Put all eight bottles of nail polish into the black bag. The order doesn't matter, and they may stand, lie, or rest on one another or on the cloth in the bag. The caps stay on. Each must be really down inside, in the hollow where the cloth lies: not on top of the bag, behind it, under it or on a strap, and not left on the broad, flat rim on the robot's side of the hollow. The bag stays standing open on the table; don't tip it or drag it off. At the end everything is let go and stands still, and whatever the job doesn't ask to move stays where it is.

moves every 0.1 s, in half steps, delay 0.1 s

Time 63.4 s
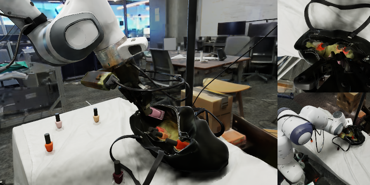C519 R505561382539591513444513582017e395443325

R501500506
hold
hold
hold
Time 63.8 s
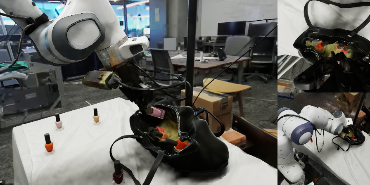C519 R505561383539591513443513581017e396443325

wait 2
R508516500503502503490
R515534503504502507490
R526556506507502511490
R536570512509502514490
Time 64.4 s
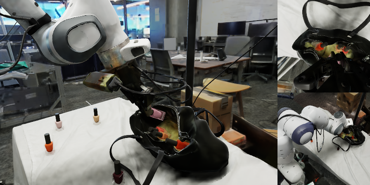C519 R506563383537592514444510582017e398444326

R541576517509502514490
R544576523509502514490
R543570525506502509490
R539564528503500505490
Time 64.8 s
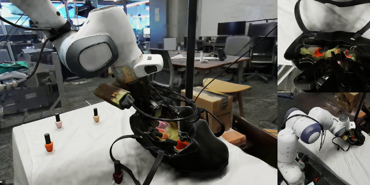C519 R510574384531593518445502583017e407450329

R528544524
R524536523
R521530522
R519524518
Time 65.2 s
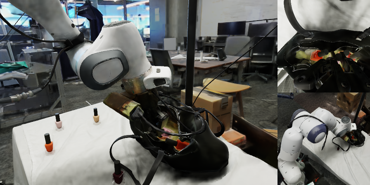C519 R514581387529594519445500583017e414455331

R516522517
R514520517
R512518516
R509514514
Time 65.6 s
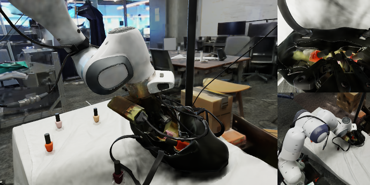C519 R517585389529594519445500583017e417458333

R507514515
R508514517
R508514517
R505510513
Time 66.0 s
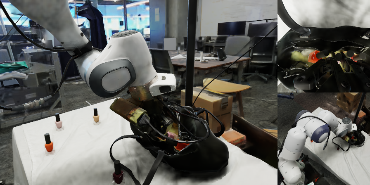C519 R518587390529594519445500583017e418460334

R503506512
R500502508
R500500508
R499498506
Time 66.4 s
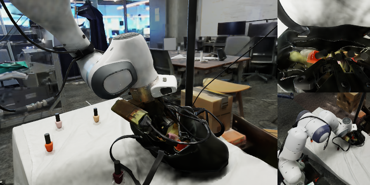C519 R519588391529594520445500583017e419461334

R497500507
R499500504
hold
hold
R501500496
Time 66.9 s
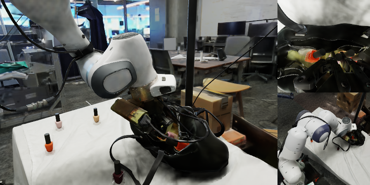C519 R518588392529594520444500583017e419461335

hold
hold
hold
hold
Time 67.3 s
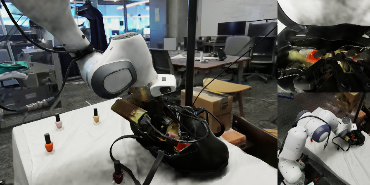C519 R518588391529594519445500583017e419461335

R500500500500500500514
R500500500500500500507
R500500500500500500507
hold
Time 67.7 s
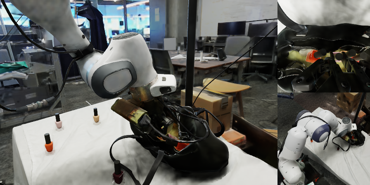C519 R518588391529594519445500583024e419461335

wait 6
R490482494
R483462488
R466446477492496510527
R448432463484494520527
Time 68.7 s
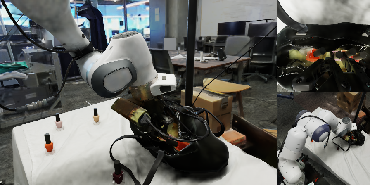C519 R519586392529594519445500583025e418460335

R434438454474490531524
R431446450469488536515
R434462454468488538506
R439478459466488539500
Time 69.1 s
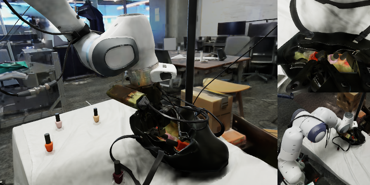C519 R511579386516598509440502580051e413455332

R444490462466488539500
R449498465466488539500
R455506467468486538500
R458512471468486540500
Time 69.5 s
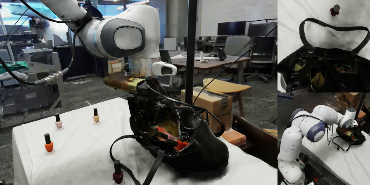C519 R503577380497600492436504576051e413455333

R460516470466484541500
R460516470466484541500
R463518472470484540500
R466516475473486535500
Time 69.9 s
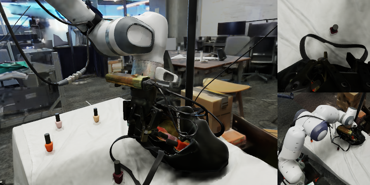C519 R496579374479594475431504572051e417460337

R470512478479486532500
R480506486487490524500
R483502489490492519500
R483498489493492516500
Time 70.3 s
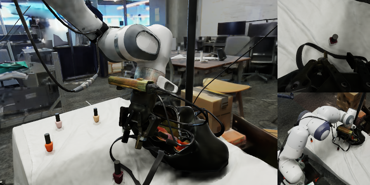C519 R492583371469588464428503569051e421466340

R481496490493492514500
R479498490495492513500
R479498490495492513500
R479498488495494513500
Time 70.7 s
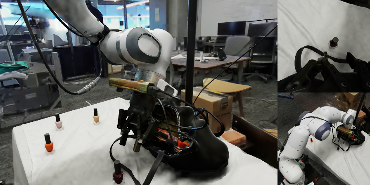C519 R490584369467586460427503568051e422468341

R481496490495494513500
R486494493496494511500
R489492498498494509500
R492492500500494508500
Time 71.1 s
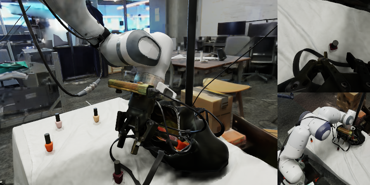C519 R489585368465584458426503567051e423468342

R492490500500496508500
R492490500500496508500
R494494501501496506500
R495498503
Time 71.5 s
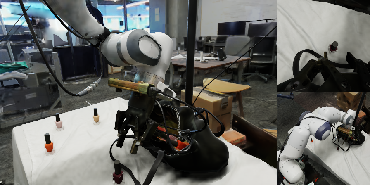C519 R488584368464583457425502566051e423469342

R495500503
R497500503
hold
hold
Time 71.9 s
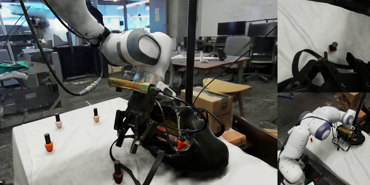C519 R488583368464582457424501565051e423469342

hold
hold
hold
hold
hold
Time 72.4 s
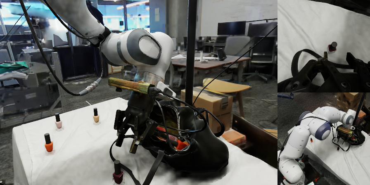C519 R488583368463583457424500565051e423469342

hold
R489514486
R480524476
R478526474
R478530474
R478530476
R481528478
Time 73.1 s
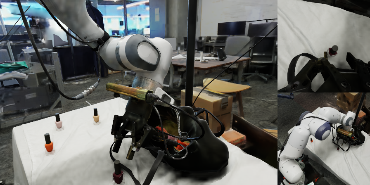C519 R485587365462581456425500566051e423469342

R481522478
R486514483
R486510485503500495488
R488510484503500495488
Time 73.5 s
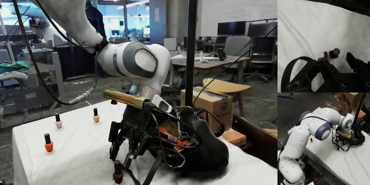C519 R483591363461581456425499566049e423469342

R488510484503500495490
R486512485
R489510486
R490504490
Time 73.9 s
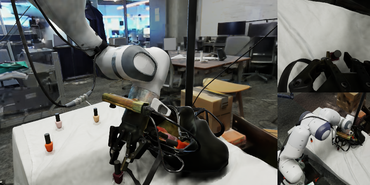C519 R482593362461581456425499566038e423469342

R492500492
R494498493503500495500
R494496493503500495500
R496496493503500495500
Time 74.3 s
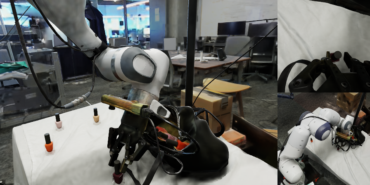C519 R482594361461581456425499566038e423469342

R494496493
R495496495
R495498497
hold
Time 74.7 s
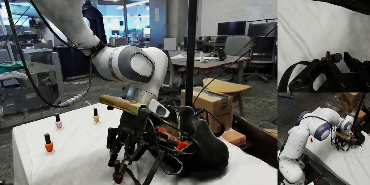C519 R481593360462582458425499566038e422467341

hold
hold
R504502501
R504502501
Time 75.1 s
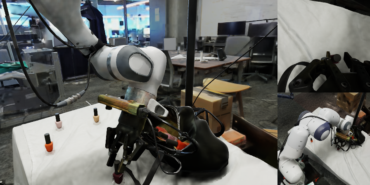C519 R481593360463583458425499566038e421466340

R504502501
R504502501
R504502501
R502502502
R502502502500500500462
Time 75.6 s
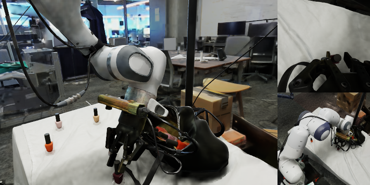C519 R481593360463582457425500566038e421466340

R502502502500500500462
R502502502500500500464
R502502502500500500474
R502502502500500500483
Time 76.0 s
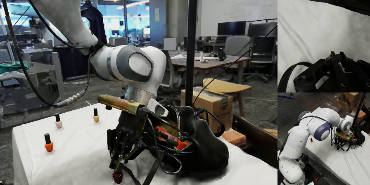C519 R481593360463582457425500566017e421466340

R502502502500500500483
R502502502500500500483
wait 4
R500486502
R501468506
R504444518510494491490
R503422530519490483490
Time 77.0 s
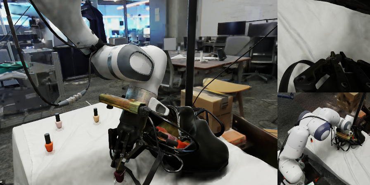C519 R482592361464583458425500566017e421465340

R500412537527484475490
R494410536533480472490
R487418532534478470490
R483428526536478469490
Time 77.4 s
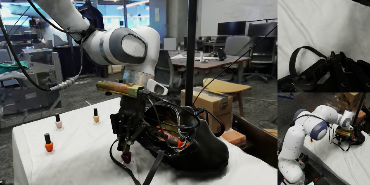C519 R487583369477592467421503561017e415458337

R481438525536476469490
R481444523536476471490
R483448522536478471490
R485450526536478471490
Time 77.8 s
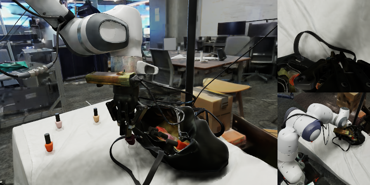C519 R489575377497598482416507554017e405449331

R488452529536478471490
R493456532536478471490
R500460537536478471490
R509466537536480469490
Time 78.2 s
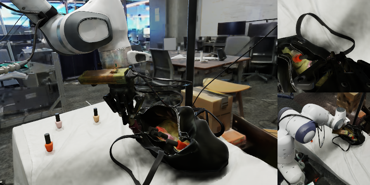C519 R491570384514599501412512546017e398445327

R521476536534480472490
R526486533531482472490
R523492521522486479490
R525506509513490487490
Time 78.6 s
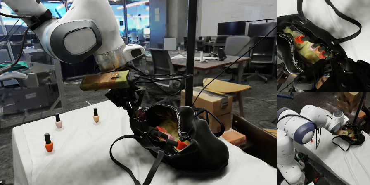C519 R496566392527594520410517541017e397444326

R523516501508492492490
R524520497505494495490
R524518497505496497490
R518512500
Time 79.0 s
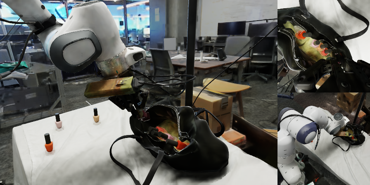C519 R499569393530592524410519539017e400446326

R517508502
R515508503
R515508505500498498490
R517510504
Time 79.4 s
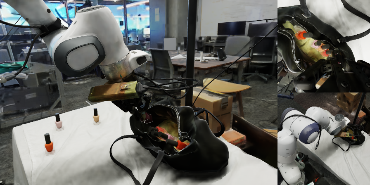C519 R501571393530592525410519539017e403447327

R515508503
R512504499
R508500498
R505498497
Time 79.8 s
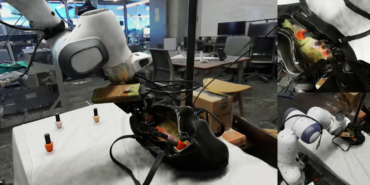C519 R502573394530592525410518539017e405448328

R505496495
R505496495
R503496495
R501496496
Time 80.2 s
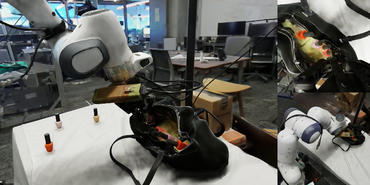C519 R503573394530592525410519539017e405448328

hold
hold
hold
hold
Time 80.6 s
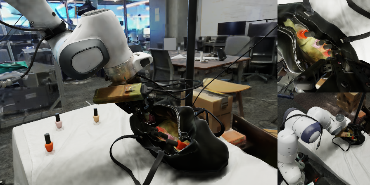C519 R503572394531592525410520538017e405448328

hold
R496498499
R496498499
R496498499
R498498498
R503506503500502502490
R508512508
R511518514
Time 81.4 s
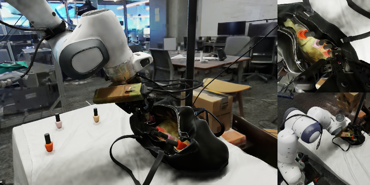C519 R503572394531592525410520538017e405449328

R517524521499502504490
R521530528
R526532531
R526534533
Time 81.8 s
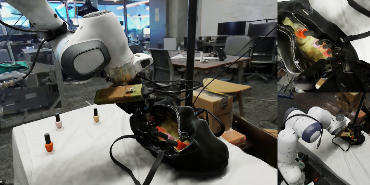C519 R503574395530592525410519538017e406449330

R526534533
R526532533
R526532533
R526532533500502500490
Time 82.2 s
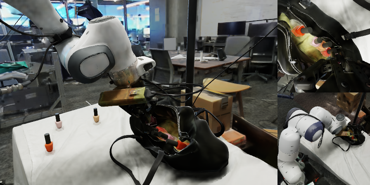C519 R505577399530592525409519538017e409452332

R526532533
R524528525
R524526523
R523524521500502498490
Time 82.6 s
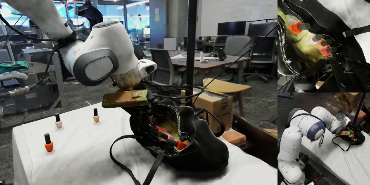C519 R506579402529592526409518538017e411454335

R523524521
R521522520
R521524518502502498490
R522526517501500496490
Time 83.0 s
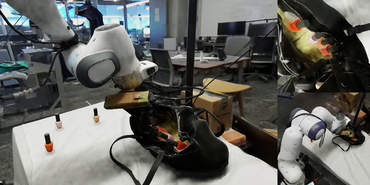C519 R507581404530592526409519538017e412456336

R522528517503500495490
R520524516
R516520515
R513516513
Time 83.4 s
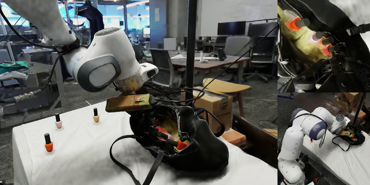C519 R509582405532591527410520538017e414457337

R511514512
R510512510
R510512510
R510512510
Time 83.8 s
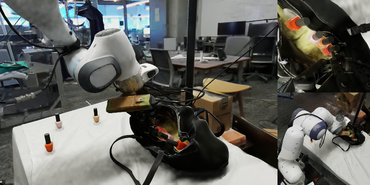C519 R509583406532591527410521537017e414458337

R510510506
R507506503
R504502499
hold
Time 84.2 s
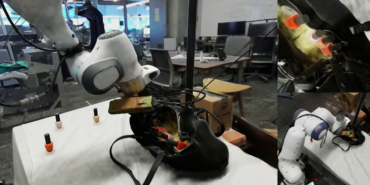C519 R510584407532591527410521538017e416459337

R497498497
R497498497
R497498497
R497498497
R495498497
R495498497
R495498497
R495498497
R495498497498500500514
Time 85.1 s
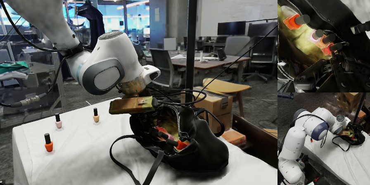C519 R511584407532591527410520538017e416460337

R495498497498500500507
R495498497498500500507
R497498497
R497498497
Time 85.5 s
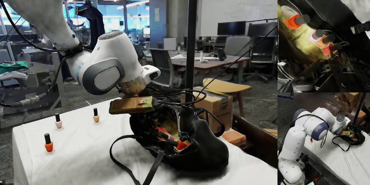C519 R511584407532591527410521538024e416460337

R497498497
R498498498
hold
hold
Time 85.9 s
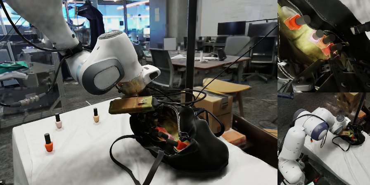C519 R511584407532591527410521538024e416459337

hold
R491486486
R485472473
R476466448499506504527
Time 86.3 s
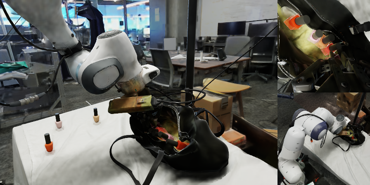C519 R510584406532591527410521538024e415458337

R469466427496510509527
R454474418493516516524
R442482419492520520515
R426490437493524522506
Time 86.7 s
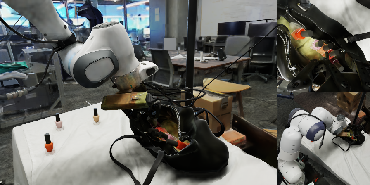C519 R506580397529593522411518542047e410453333

R415496454491528525500
R406498476489530525500
R402498492488530527500
R402498504486532528500
